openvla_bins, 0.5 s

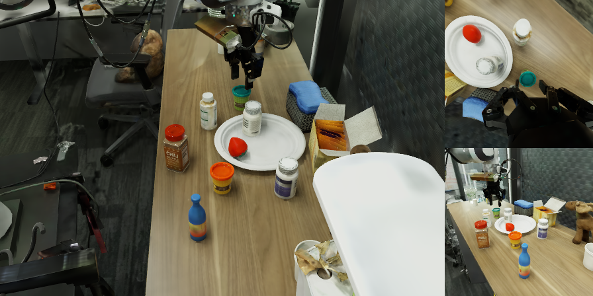R 51 -175 1053, 1 76 65, -56 -53 63, 53. Camera 635, -1 -76 -65

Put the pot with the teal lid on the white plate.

128 150 147 129 127 129 225
